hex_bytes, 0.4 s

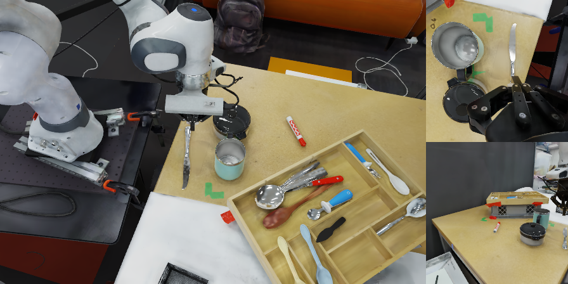R -59 706 488, -6 99 -13, -100 -6 4, 1. Camera 846, 0 85 52, 100 0 0

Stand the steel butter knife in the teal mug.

6918D49B28798567A1900
